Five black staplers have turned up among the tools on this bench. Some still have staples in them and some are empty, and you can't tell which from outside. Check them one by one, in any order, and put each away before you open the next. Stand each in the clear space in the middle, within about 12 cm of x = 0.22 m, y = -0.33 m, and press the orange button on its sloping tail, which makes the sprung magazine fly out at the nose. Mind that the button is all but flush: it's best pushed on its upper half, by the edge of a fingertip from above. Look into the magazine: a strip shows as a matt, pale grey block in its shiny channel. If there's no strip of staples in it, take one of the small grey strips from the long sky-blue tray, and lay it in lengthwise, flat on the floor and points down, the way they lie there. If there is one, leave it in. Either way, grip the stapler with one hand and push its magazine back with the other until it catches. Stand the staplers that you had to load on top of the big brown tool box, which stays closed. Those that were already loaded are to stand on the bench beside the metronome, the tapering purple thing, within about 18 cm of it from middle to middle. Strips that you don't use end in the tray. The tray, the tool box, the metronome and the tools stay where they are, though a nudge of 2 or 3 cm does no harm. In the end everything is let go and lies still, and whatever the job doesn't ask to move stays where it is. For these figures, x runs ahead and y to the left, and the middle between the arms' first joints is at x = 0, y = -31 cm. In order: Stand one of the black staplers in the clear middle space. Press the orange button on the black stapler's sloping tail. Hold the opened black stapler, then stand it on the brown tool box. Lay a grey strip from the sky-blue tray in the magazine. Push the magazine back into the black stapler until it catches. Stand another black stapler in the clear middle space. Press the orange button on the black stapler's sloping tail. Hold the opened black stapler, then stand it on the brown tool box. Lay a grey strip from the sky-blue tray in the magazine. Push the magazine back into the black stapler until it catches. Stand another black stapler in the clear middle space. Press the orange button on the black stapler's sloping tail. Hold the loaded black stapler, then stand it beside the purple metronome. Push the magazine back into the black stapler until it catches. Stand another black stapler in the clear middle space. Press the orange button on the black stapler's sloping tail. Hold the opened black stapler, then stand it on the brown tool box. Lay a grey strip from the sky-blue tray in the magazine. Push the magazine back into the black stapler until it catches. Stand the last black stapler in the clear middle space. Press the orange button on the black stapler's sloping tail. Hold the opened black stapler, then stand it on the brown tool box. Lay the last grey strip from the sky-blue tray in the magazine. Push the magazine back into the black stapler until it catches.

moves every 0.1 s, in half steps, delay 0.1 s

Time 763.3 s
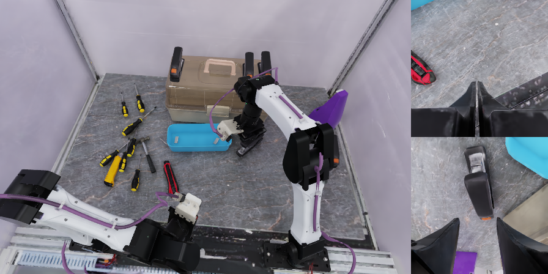C556 R544686376494600495445501584046 L495684308545538581587501451000

R506502496505480490500
R507506487501486492500
R505504484499488492500
R503500486500490494500
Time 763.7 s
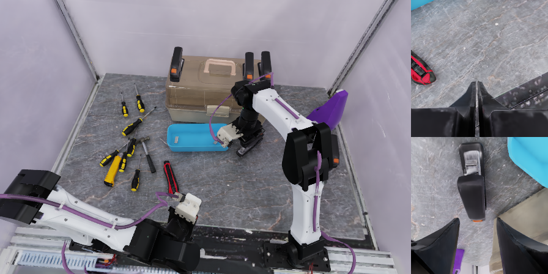C556 R544690378498600499438500578046 L495684308545538581587501451000

R503498486500490494500
R503500484498490494500
R503494482498492494500
R503488482496494496500
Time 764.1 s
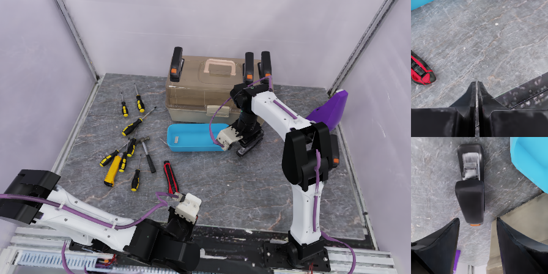C556 R544693378500600501435499576046 L495684308545538581587501451000

R503486480496496496500
R504484478494496496500
R504484478494496496500
R504484476494496496500
